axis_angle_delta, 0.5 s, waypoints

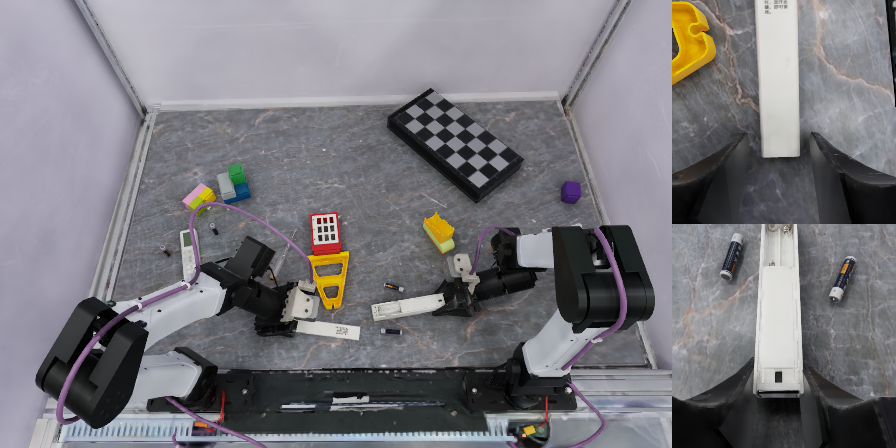R 173 -163 19, -11 91 -40, 99 11 -1, 29. L 138 131 18, -10 -65 -75, -99 16 0, 44. Camera -164 13 955, 49 3 -87, 0 -100 -3

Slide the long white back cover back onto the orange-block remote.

right position: 0.4 -0.3 -0.3; rotation: -0.95 -0.32 0.02 1.7; gripper: 1.0
left position: 0.0 0.0 -0.3; rotation: 0.23 0.27 0.93 0.2; gripper: 4.5
